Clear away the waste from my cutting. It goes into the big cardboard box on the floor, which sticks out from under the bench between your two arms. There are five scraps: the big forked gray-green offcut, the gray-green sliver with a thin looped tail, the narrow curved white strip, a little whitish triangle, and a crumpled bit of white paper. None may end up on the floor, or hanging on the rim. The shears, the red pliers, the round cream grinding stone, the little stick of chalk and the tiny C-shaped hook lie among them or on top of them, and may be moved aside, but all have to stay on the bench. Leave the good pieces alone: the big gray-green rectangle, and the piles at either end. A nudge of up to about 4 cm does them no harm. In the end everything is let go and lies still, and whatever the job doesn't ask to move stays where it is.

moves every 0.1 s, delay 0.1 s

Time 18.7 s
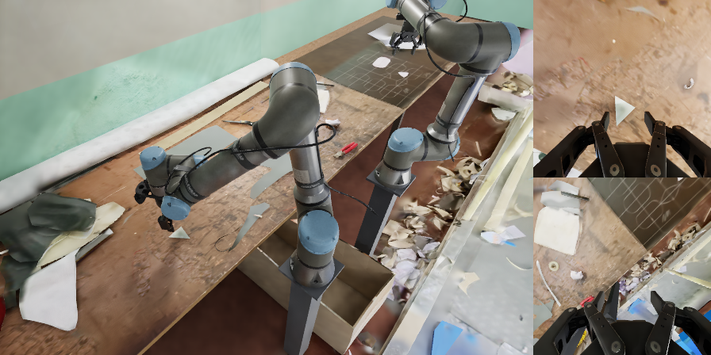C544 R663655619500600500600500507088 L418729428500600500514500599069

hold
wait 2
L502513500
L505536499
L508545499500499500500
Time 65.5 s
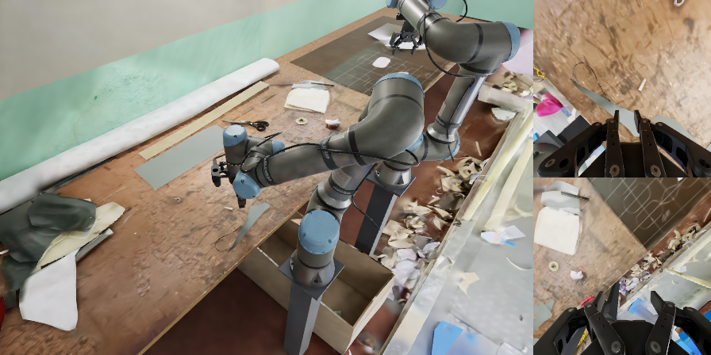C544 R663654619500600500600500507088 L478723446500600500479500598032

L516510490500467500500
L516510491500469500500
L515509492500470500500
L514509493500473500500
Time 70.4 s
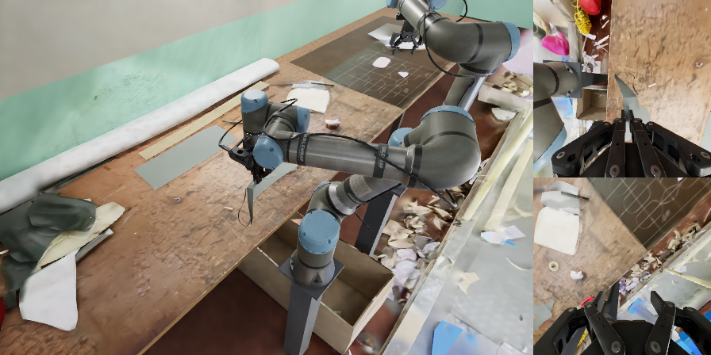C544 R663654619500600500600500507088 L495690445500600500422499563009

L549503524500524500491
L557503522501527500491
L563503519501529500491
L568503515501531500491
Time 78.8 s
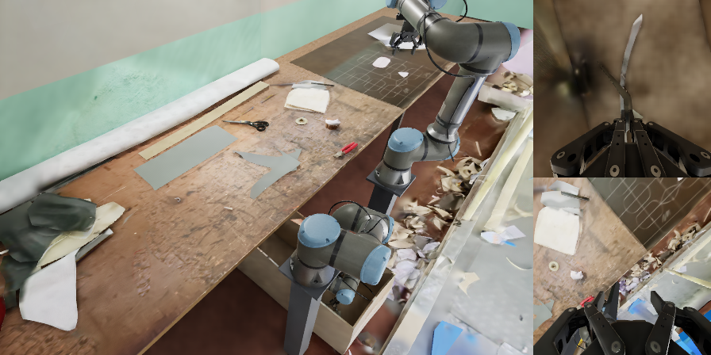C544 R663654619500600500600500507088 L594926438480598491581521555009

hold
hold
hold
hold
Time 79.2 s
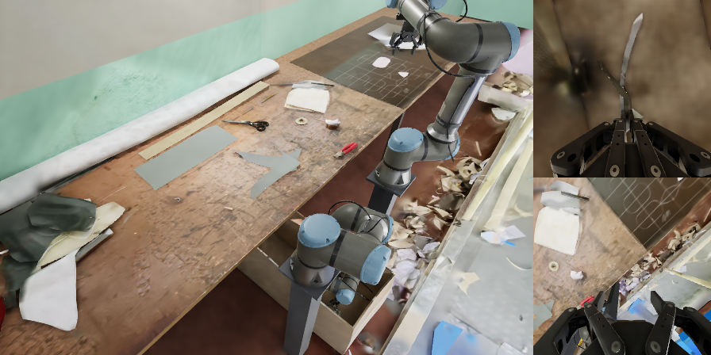C544 R663654619500600500600500507088 L594926438480598491581521555009

hold
hold
hold
hold
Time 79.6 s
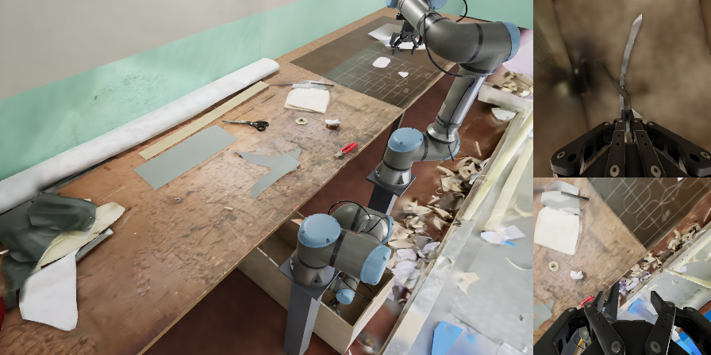C544 R663654619500600500600500507088 L594926438481598491581521555009

hold
L500500500500500501540
L500499500500500501540
L500481499500500500540
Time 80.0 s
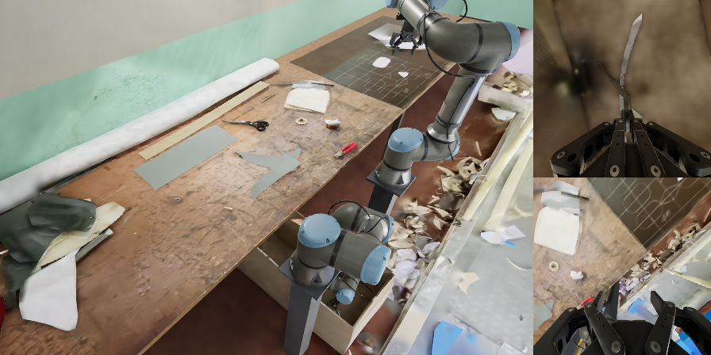C544 R663654619500600500600500507088 L594926438480598491581522555020

L502462498500500498540
L503443497499500497540
L504438497499500497540
L504434497499500497531
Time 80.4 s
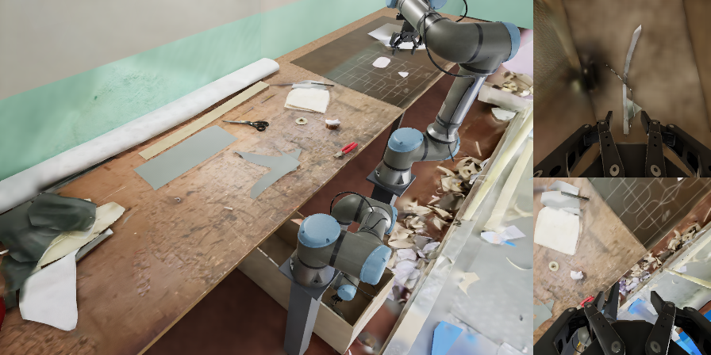C544 R663654619500600500600500507088 L595908437483598490581520555069

L504435497499500497519
L504435498499500496506
L503435498499500496500
L503434499500500497500
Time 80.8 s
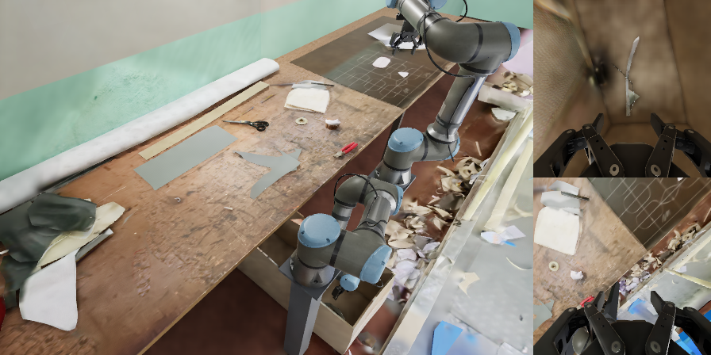C544 R663654619500600500600500507088 L596887436487598489582517555087

L503435499501500497500
L504434500502500497500
L504435500503500497500
L503434502503500498500
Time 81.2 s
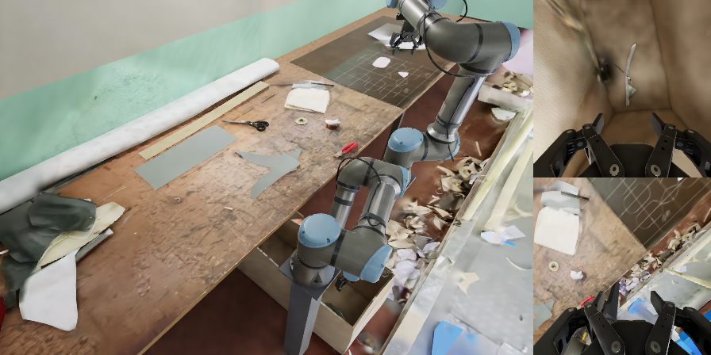C544 R663654619500600500600500507088 L597863435491599490583513555087

L503435501503500498500
L503435502503500497500
L503435503503500497500
L502434503503500497500
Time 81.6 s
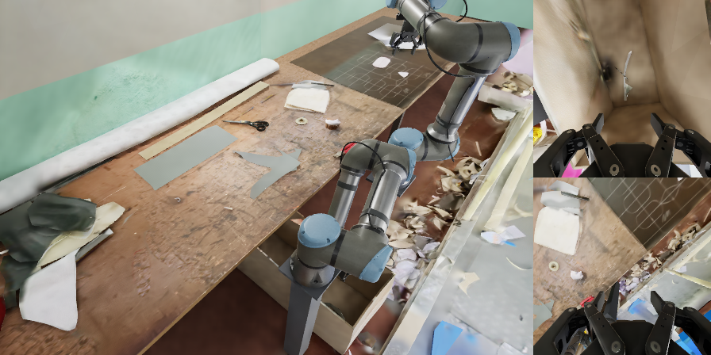C544 R663654619500600500600500507088 L599836436495600494583508555087

L501434504503500498500
L500434504503500497500
L499435505503500497500
L497435506502500498500
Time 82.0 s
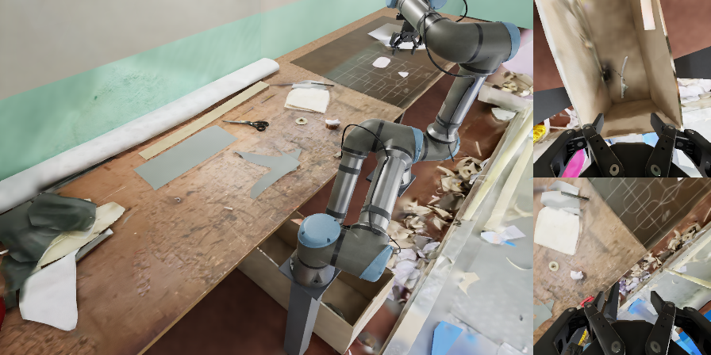C544 R663654619500600500600500507088 L599815437498600498583503556087

L495435507502500499500
L493435508
L492436507
L490436509
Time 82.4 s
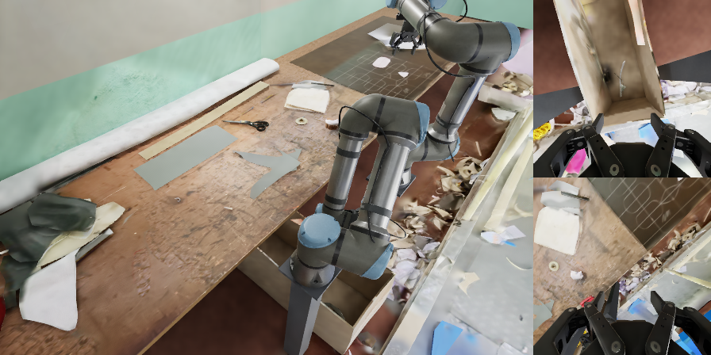C544 R663654619500600500600500507088 L597790440499600500583501556087

L488436510
L486436512
L486437513
L486438516
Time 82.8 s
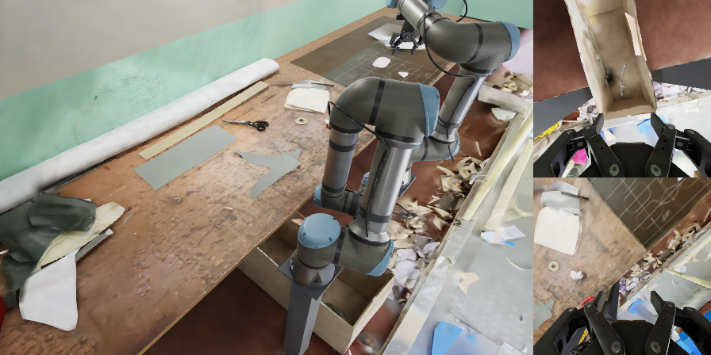C544 R663654619500600500600500507088 L593767443499600500583501556087

L486438519
L486439522
L486440523
L486441525
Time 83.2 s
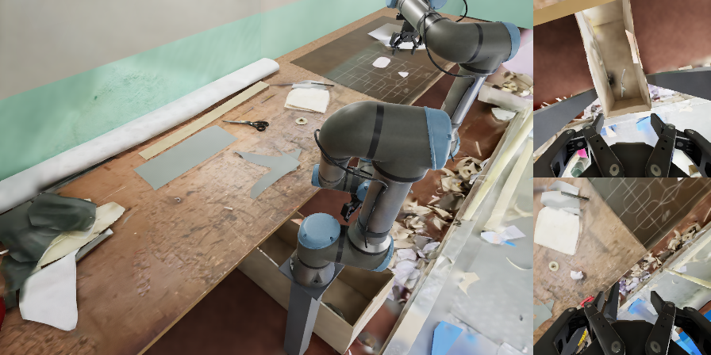C544 R663654619500600500600500507088 L588744450500600500583501556087

L487441527
L487442529
L488442530
L487444532
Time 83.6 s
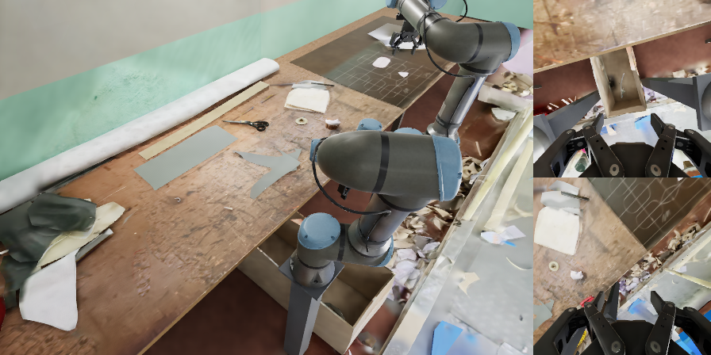C544 R663654619500600500600500507088 L583723460500600500583500556087

L488444533
L492465521
L497485508
hold
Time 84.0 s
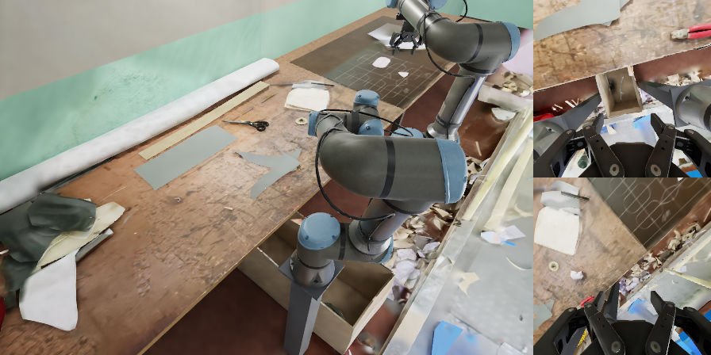C544 R663654619500600500600500507088 L580706470500600500583500556087

hold
L500499503
L501496511500498500500
L502490523500496500500
L503485536500494500500
L504482548500492500500
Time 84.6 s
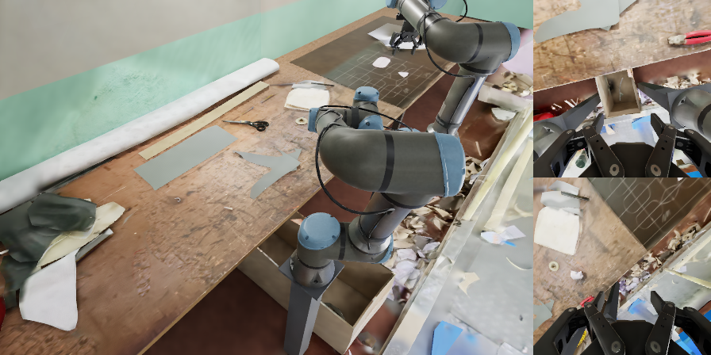C544 R663654619500600500600500507088 L580704476499600500581500558087

L504481559500490500500
L505481568500488500500
L505483576500487500500
L506486582500486500500
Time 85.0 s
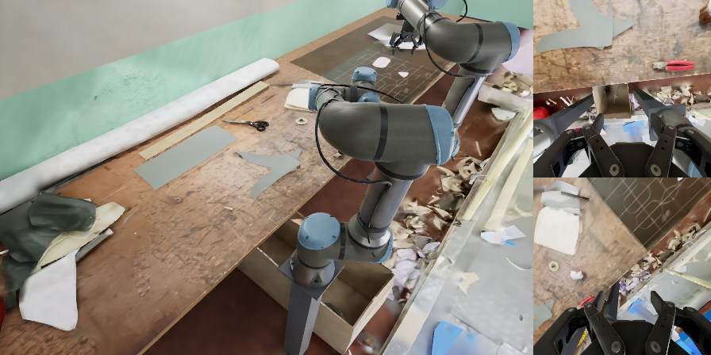C544 R663654619500600500600500507088 L582697498499600500573500568087

L506491587500485500500
L506496591500485500500
L505503592499484499500
L505510592499484499500
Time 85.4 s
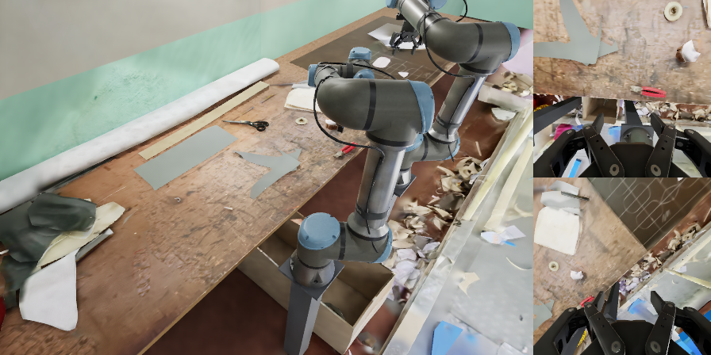C544 R663654619500600500600500507088 L585693530499600501559500580087

L505517589499483500500
L505523585500484500500
L504529580500484500500
L504533573500485500500
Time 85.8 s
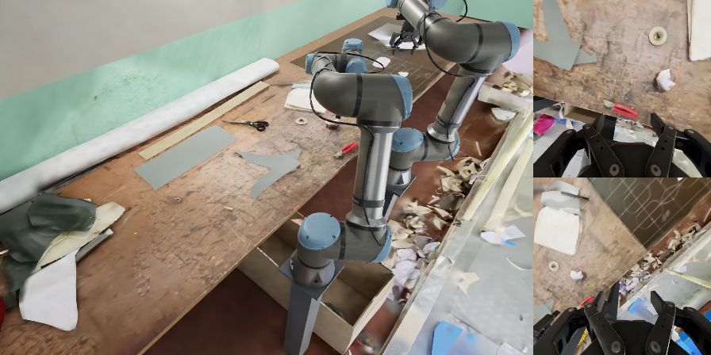C544 R663654619500600500600500507088 L587699563500600500541500591087

L503536566499485500500
L502537558499486500500
L501538550500487500500
L501536541500489500500
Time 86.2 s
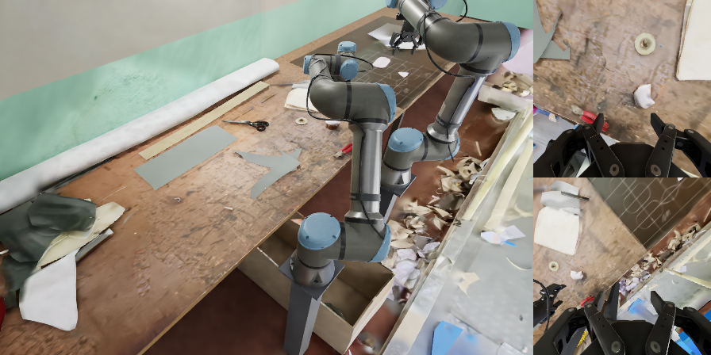C544 R663654619500600500600500507088 L588712587500600500524500597087

L501533533500491500500
L500527525499492500500
L500521517499494500500
L500513510499496500500
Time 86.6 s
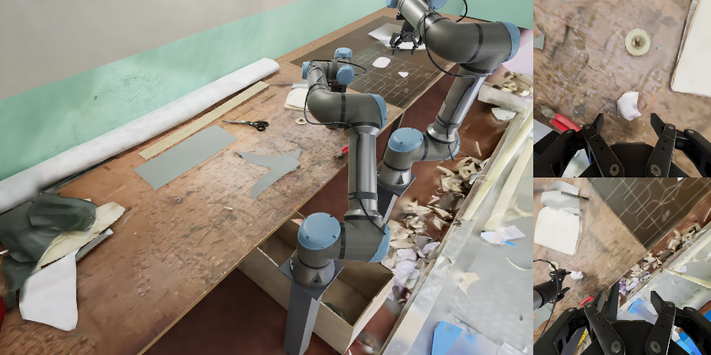C544 R663654619500600500600500507088 L589724599500600500512500599087

L500507504
L500503501
hold
hold
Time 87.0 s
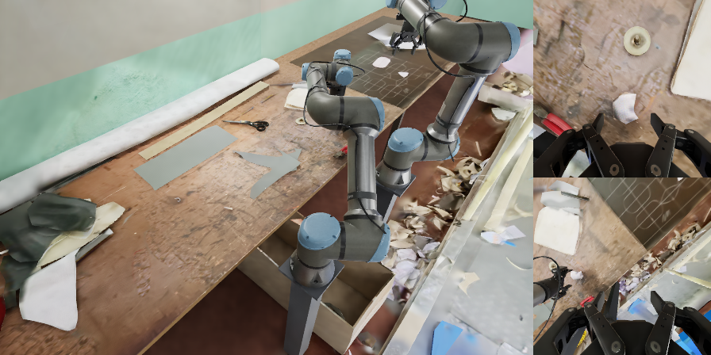C544 R663654619500600500600500507087 L589725600500600500511500599087

hold
L501517500500498500500
L503546498500494500500
L505558496500493500500
L504538496500495500500
L503512498
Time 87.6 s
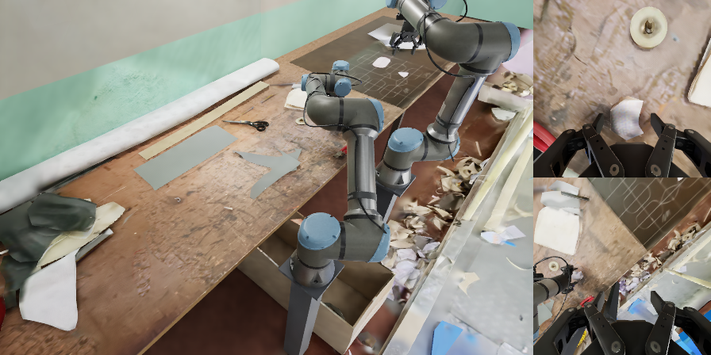C544 R663654619500600500600500507087 L589739600500600500504500600087

L501501499
hold
hold
hold
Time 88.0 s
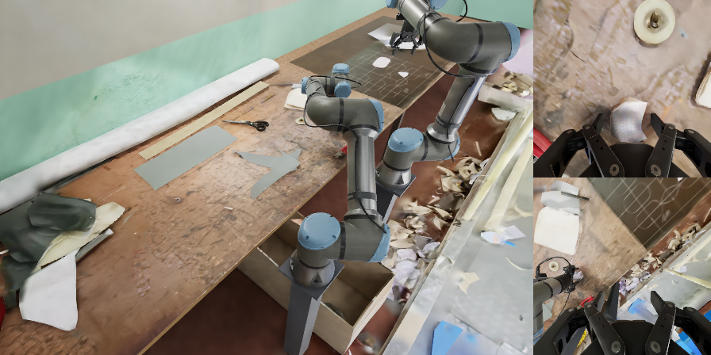C544 R663654619500600500600500507087 L589741599500600500503500600087

L501499500500500500460
L501499500500500500460
L501499500500500500460
L500499500500500500460
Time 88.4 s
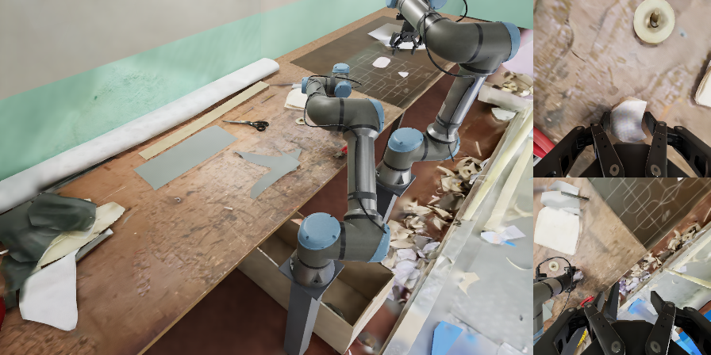C544 R663654619500600500600500507087 L590741599500600500503500600057

L500500500500500500460
L500501500500500500460
L500501500500500500460
L500501500500500500460
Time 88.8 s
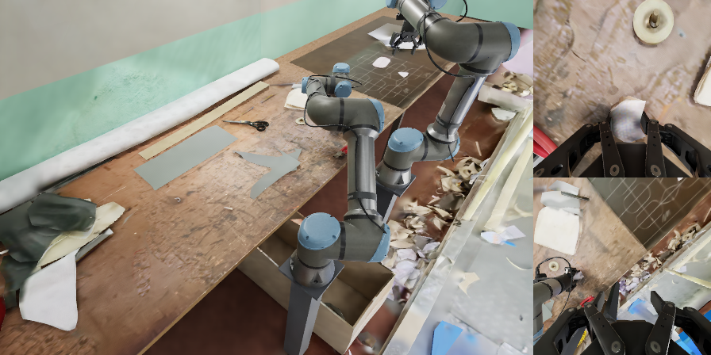C544 R663654619500600500600500507087 L590740599500600500503500600053

L499488499
L499475498
L498458489
L497451483
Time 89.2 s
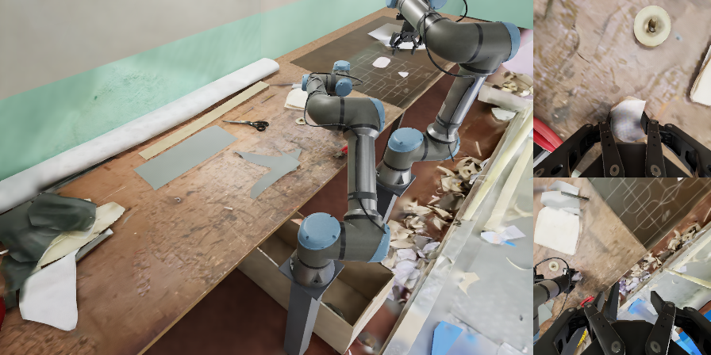C544 R663654619500600500600500507087 L590735598500600500503500600053

L496452472
L495456468
L495458464
L494457466
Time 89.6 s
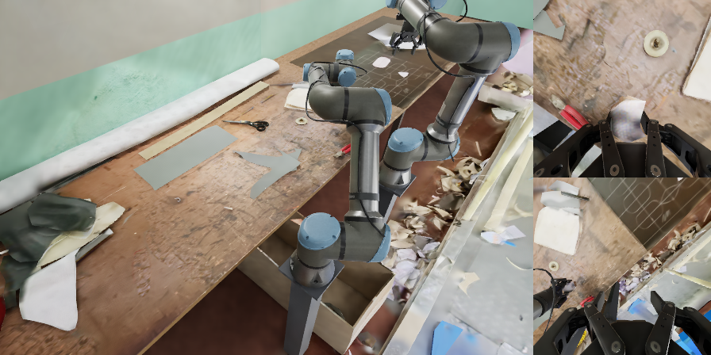C544 R663654619500600500600500507087 L589719588500600499503501600053

L496472479
L497487491
hold
hold
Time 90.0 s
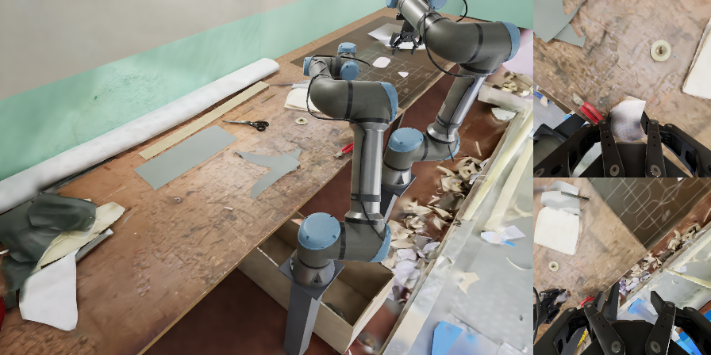C544 R663654619500600500600500507087 L587710581500600500503500600053

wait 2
L499498499
L498495493500501500490
L497490483500503500490
L495486473500504500490
L493482463500505500490
L492481454500506500490
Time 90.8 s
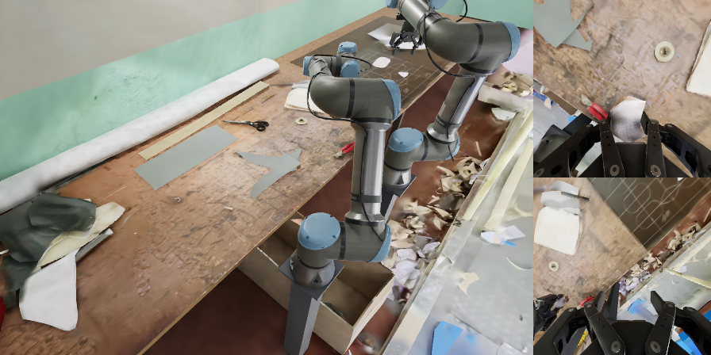C544 R663654619500600500600500507087 L586706572500600499508501600053

L491480445501507500490
L491482437501508500490
L490484429500508500490
L490488421500509500490
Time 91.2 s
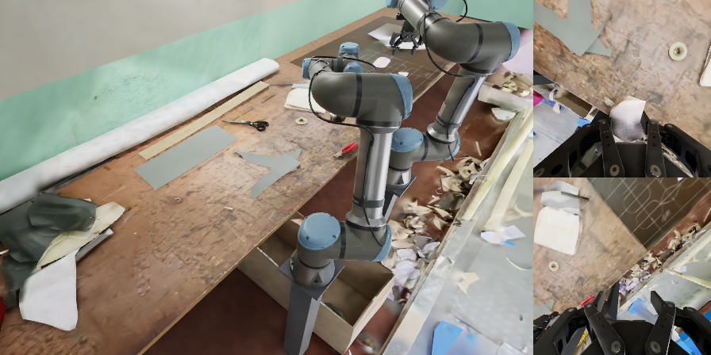C544 R663654619500600500600500507087 L583700553500600500516500599053

L489493415500509500490
L490499410501510500490
L490506407500510500490
L492513406500510500490
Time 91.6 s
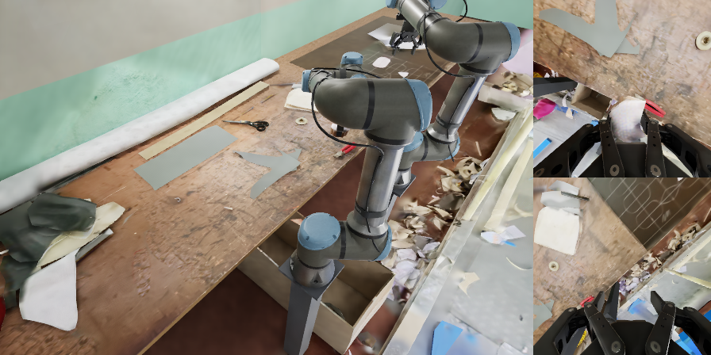C544 R663654619500600500600500507087 L579698521500600500528500596053

L492519407500510500490
L493524409500509500490
L494528413500509500490
L495532420500508500490
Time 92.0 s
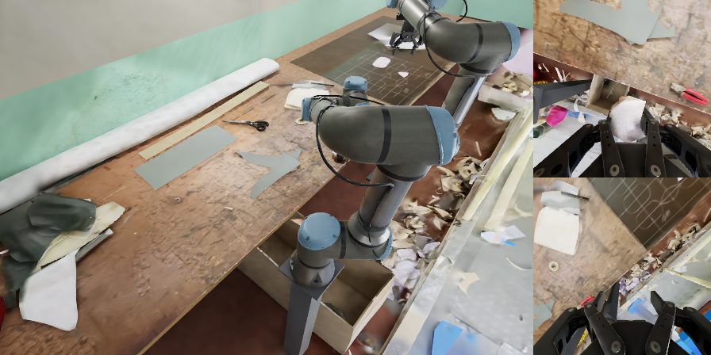C544 R663654619500600500600500507087 L576706487500600500540500592053

L496533427501508500490
L497533436501507500490
L498530445500506500490
L498526457500504500490
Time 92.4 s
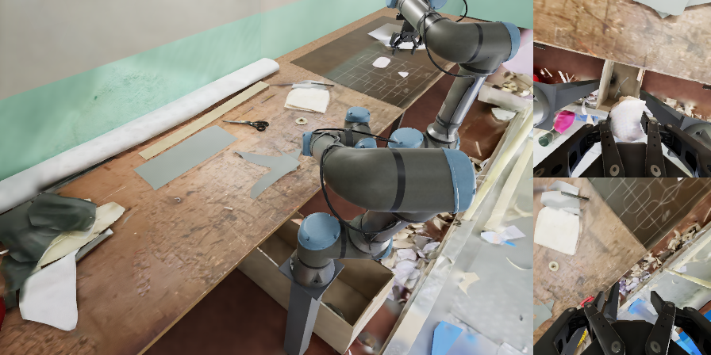C544 R663654619500600500600500507087 L574719458500600500549500587053

L498520468500503500490
L499513482
L500506492
L500502499
